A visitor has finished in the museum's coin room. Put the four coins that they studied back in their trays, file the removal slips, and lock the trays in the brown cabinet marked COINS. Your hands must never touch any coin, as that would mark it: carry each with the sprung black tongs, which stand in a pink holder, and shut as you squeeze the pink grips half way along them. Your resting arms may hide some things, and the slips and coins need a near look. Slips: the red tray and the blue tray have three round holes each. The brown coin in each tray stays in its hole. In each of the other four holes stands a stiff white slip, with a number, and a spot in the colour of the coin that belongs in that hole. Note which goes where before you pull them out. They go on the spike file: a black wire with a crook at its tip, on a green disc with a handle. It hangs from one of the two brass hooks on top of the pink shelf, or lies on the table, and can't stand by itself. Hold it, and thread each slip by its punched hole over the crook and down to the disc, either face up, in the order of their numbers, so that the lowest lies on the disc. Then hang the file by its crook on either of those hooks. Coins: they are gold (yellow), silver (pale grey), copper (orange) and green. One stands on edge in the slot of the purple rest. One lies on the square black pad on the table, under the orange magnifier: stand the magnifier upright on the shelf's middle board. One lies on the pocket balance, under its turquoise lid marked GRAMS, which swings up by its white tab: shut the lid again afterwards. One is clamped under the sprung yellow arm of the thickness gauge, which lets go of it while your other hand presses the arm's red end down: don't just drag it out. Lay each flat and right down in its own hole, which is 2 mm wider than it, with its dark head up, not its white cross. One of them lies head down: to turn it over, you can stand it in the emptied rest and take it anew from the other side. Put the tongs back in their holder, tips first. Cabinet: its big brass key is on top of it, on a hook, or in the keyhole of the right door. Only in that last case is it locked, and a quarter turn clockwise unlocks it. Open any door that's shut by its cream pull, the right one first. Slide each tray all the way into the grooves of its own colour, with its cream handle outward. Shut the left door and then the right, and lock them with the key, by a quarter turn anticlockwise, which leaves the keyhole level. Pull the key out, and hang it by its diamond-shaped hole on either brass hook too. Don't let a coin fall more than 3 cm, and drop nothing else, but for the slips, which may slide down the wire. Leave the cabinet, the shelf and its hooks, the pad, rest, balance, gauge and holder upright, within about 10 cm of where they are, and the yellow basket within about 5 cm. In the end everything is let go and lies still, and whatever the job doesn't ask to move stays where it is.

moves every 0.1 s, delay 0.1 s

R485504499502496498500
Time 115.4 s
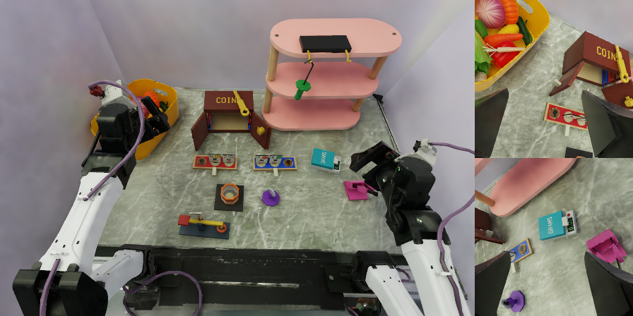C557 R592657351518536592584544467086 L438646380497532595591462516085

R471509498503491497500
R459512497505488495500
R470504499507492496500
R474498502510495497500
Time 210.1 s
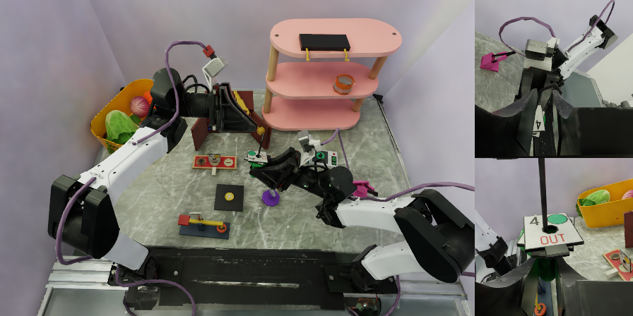C557 R510649343409471529520531593018 L512619352599493487485444419018

L469508514504501506500
L472521515508502511500
L483527509508504513500
L487542506507505516500
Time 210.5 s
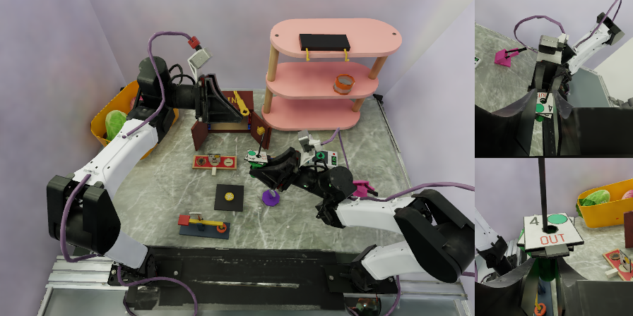C557 R510649343409471529520531593018 L503618360599499490491450414018

L486557506505506519500
L486557504504505518500
L482562505506506521506
L479566504508506524506
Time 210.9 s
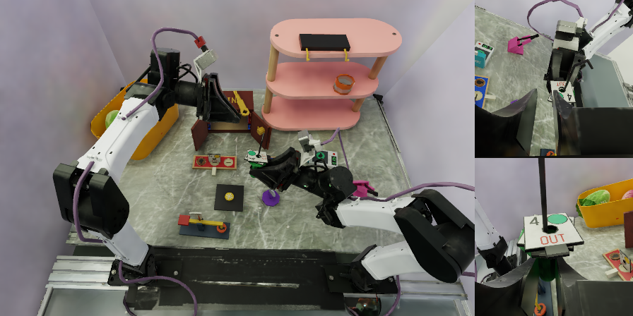C557 R510649343409471529520531593018 L502627364599511488494454412019

L480558499508506522505
L479559497508507523500
L479556496508507523500
L483542496508506519500
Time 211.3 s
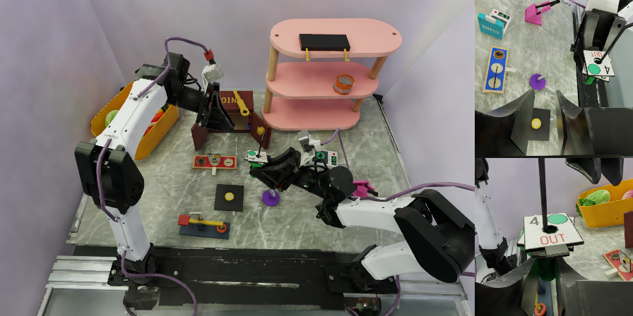C557 R510649343409471529520531593018 L498644368594532486500461408024

L484539501509505518500
L484540506510505518500
L487535506508505516500
L487540509508505517506
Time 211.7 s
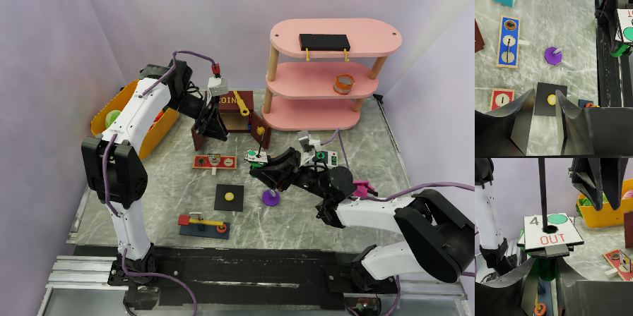C557 R510649343409471529520531593018 L493654371587548488502471404024

L486543510508505518506
L488537508507505516500
L489541509508505517500
L489546510509505518500
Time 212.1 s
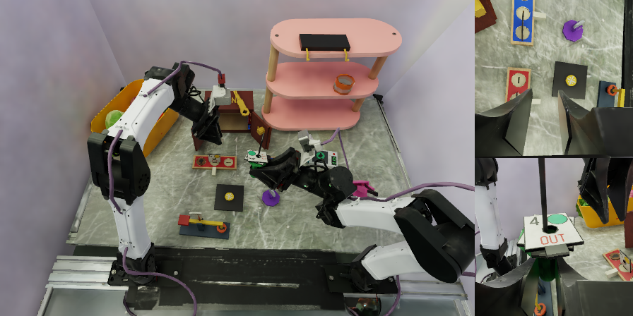C557 R510649343409471529520531593018 L489664375578562490504480402029

L491543508507505516500
L490545509507505516500
L490543510507505516500
L490542508507505515500
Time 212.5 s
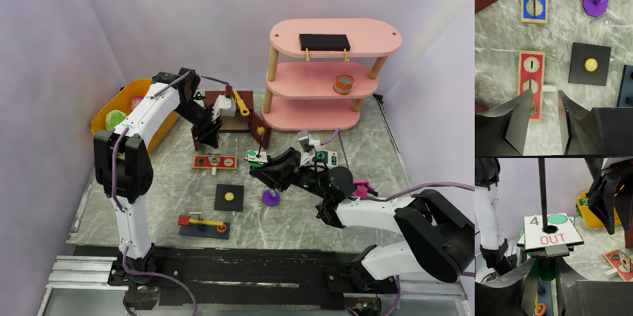C557 R510649343409471529520531593018 L486674379567574494504489401029

L494533505505505512500
L496529503504504509505
L497526501503504507505
L498526499502503506500
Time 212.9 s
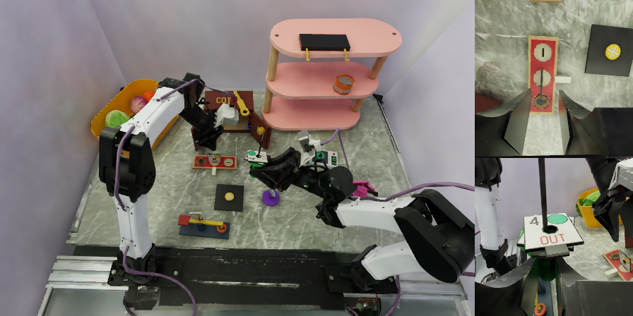C557 R510649343409471529520531593018 L484682383559581498503495400034

L499524497501503505500
L500522497501503504500
L500521496500503504500
L500520496500504504500
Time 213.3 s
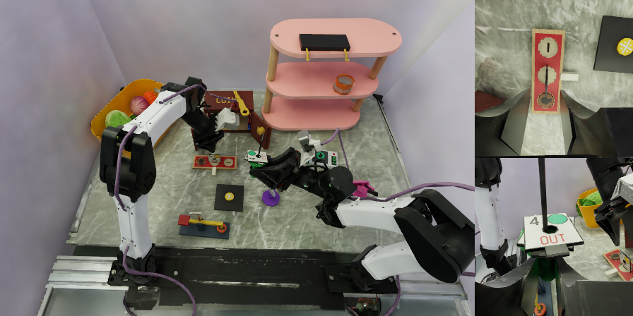C557 R510649343409471529520531593018 L483685384556583500503498400034

L500520495499504503500
L501519494499504503500
L501516492498503502500
L502513492498503502500
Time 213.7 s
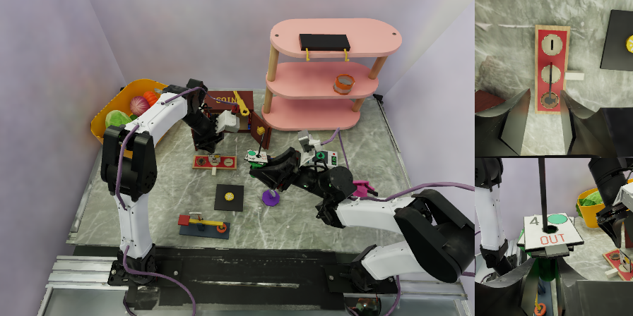C557 R510649343409471529520531593018 L482688385554584501502500400034

L503511491498503501500
L503511491497503501500
L503511490497503501500
L502509491497502500500
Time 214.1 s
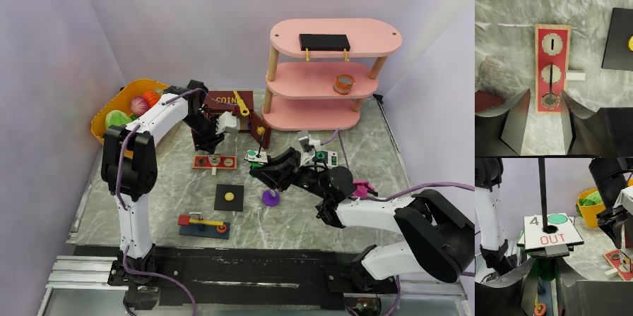C557 R510649343409471529520531593018 L483689384553585500501500400034

L501506493
L500502497
hold
hold
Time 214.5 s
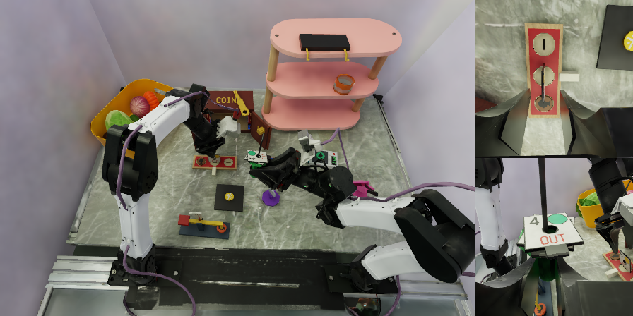C557 R510649343409471529520531593018 L483691382553585498500498400034

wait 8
L501508501500500500491
L501518502500500500491
L501520502500500500490
L501519503
L501514504501500500495
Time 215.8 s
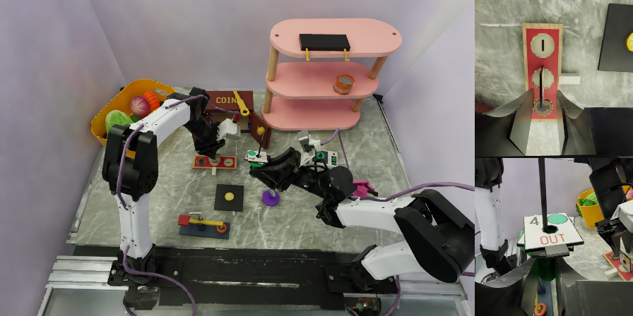C557 R510649343409471529520531593018 L483695382553585498500497400023

L501510504
L501507503500500500495
L500505503
L500505502
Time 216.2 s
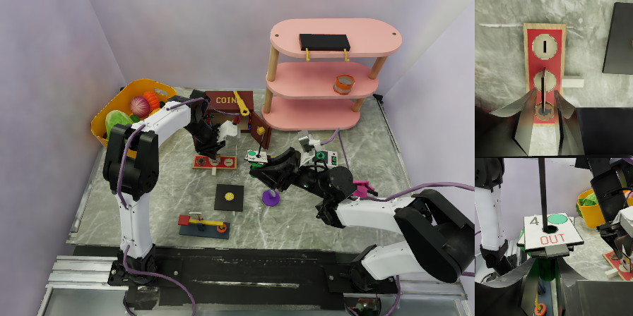C557 R510649343409471529520531593018 L483697383553585498500498400018

L500504502
L501503501
L501502502
L500500502501500500483
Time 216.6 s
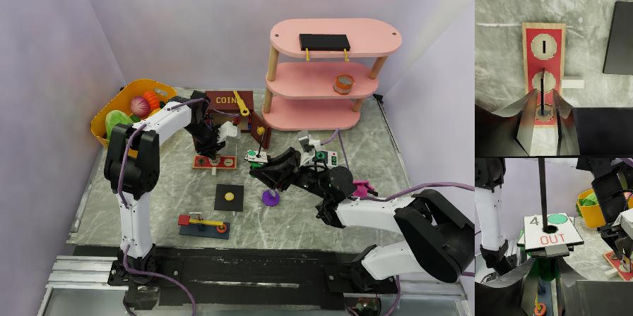C557 R510649343409471529520531593018 L483698383553585497500497400017

L500499502501500500483
L500498502501500500491
hold
hold
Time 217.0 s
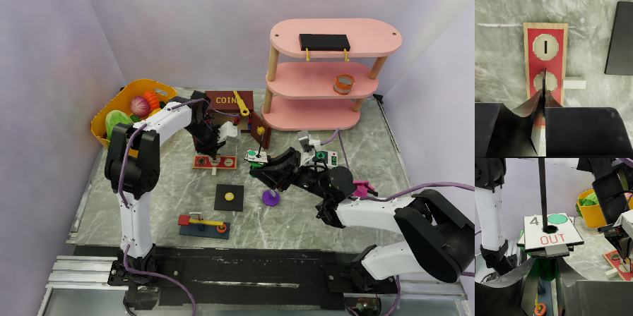C557 R510649343409471529520531593018 L483698383553585498499498400002

hold
L500495500
L500492500
L500486500
L500481500
L500474499
L499470498
L498454492500500499499
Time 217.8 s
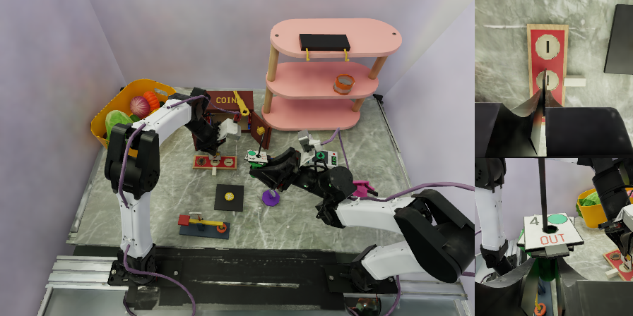C557 R510649343409471529520531593018 L483694384553585498499498400002

L497439486
L494430471499501495499
L492424458500502492499
L492441460500502493499
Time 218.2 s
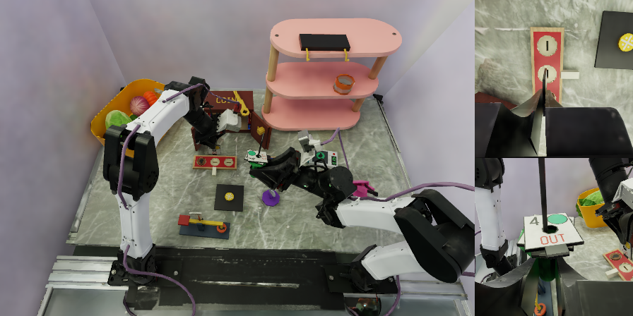C557 R510649343409471529520531593018 L483680381555583498498498400002

L492444457499502492499
L492449455498503491499
L495447449496504488499
L498439445497504485499
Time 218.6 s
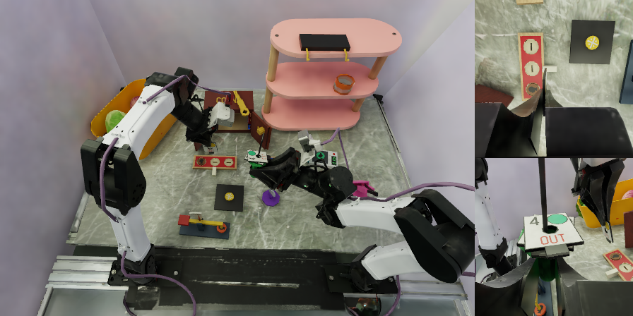C557 R510649343409471529520531593018 L481665371562579497496498400002

L505434442498505482499
L510432441499506480499
L516433443499506477499
L519434444498506476499
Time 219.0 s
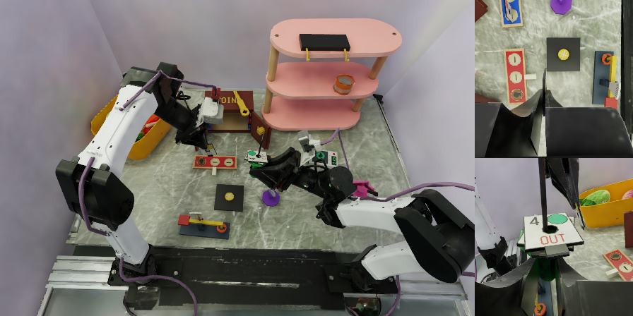C557 R510649343409471529520531593018 L482648357573568493492499400002

L523435445497507474499
L526435446497507473499
L530437448498507472499
L533439449497507471499
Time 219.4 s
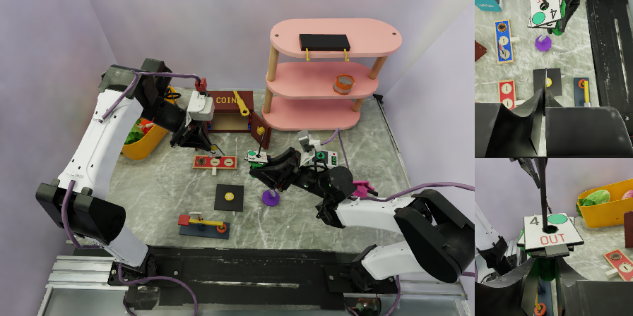C557 R510649343409471529520531593018 L487632344586549488486501401002

L540449457497508471499
L544461468496508471499
L536476483496506478499
L534485500498504482499
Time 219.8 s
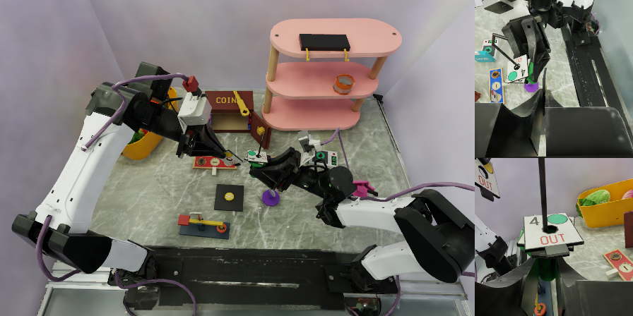C557 R510649343409471529520531593018 L498621331594526480479501402002

L532488511500502484499
L531494512500502486499
L527494511501502488499
L520488508503501490499
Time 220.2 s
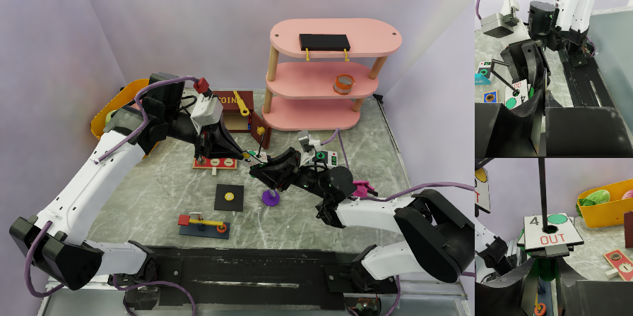C557 R510649343409471529520531593018 L507623334596515478477500403002

L513486508504501492499
L508488508503500495499
L506492509502500497499
L505497510
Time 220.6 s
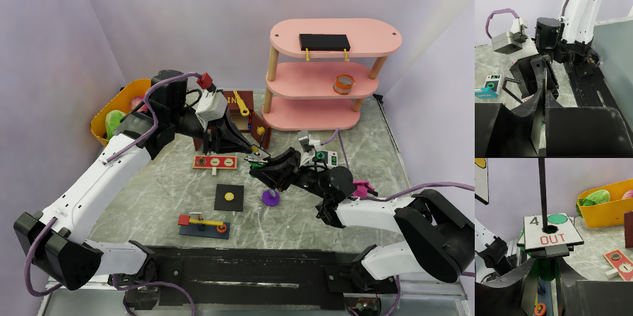C557 R510649343409471529520531593018 L510620336597509477476504403002

L505497512
L504494511
L503491511502499498499
L502490507503499498499
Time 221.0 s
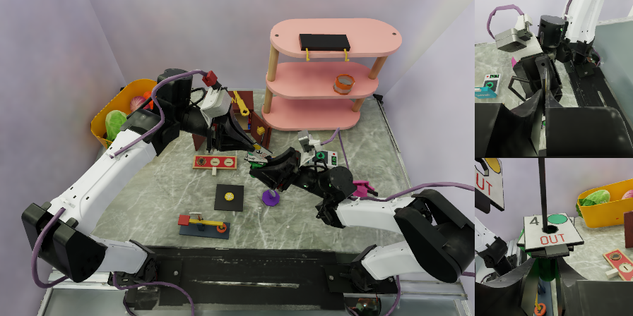C557 R510649343409471529520531593018 L512621339597510476476502403002

L501491505503499498499
L501491503502499498499
L501491503
L501491503
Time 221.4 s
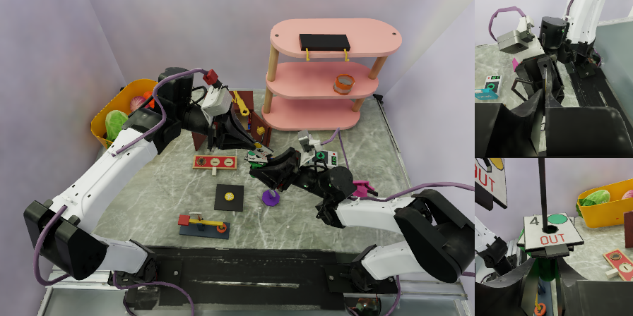C557 R510649343409471529520531593018 L512621339597509476476503403002

L500492503
L500493502
L500495502
L500497502
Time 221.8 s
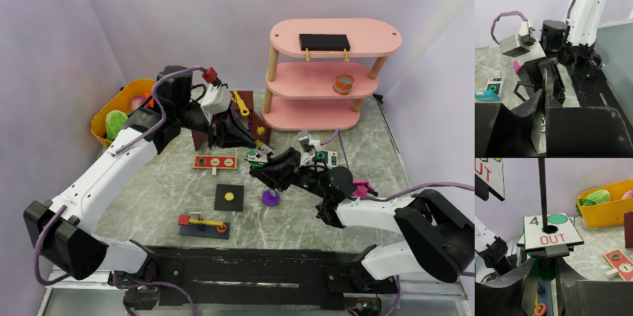C557 R510649343409471529520531593018 L512619339597508476476504403002

hold
hold
hold
hold
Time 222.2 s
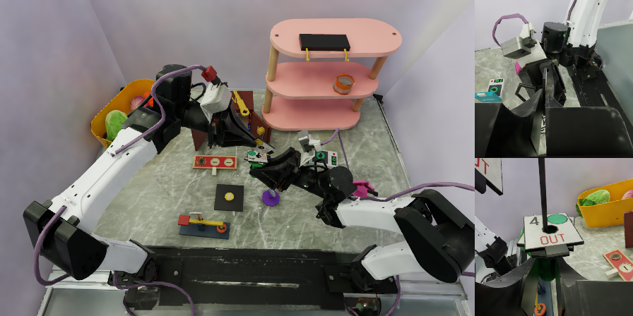C557 R510649343409471529520531593018 L512619340597508476476504403002

hold
L500500503
L500499505501499501499
L500498507
L501500508
L501503508
L501504507
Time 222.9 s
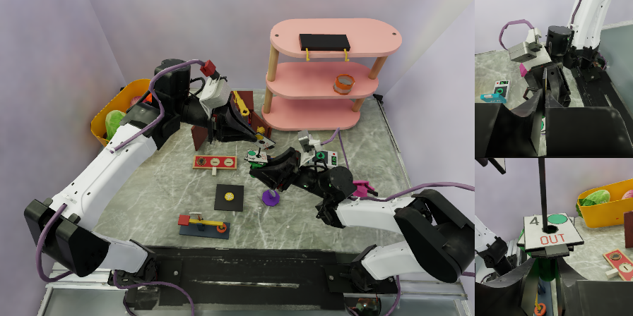C557 R510649343409471529520531593018 L513616342597508477477506403002

L501503507
L501502507
L501501508
R500500498 L501501508499500501499
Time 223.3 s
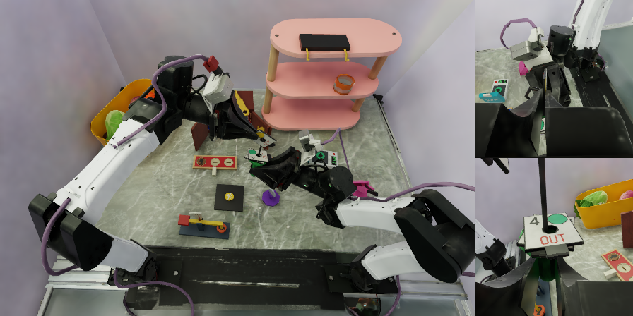C557 R510648343410471531522531592018 L513616343597508476476503403002

R500501498 L501501507
R499501497 L500501506
R499501497 L500501505
R499501497 L500501505
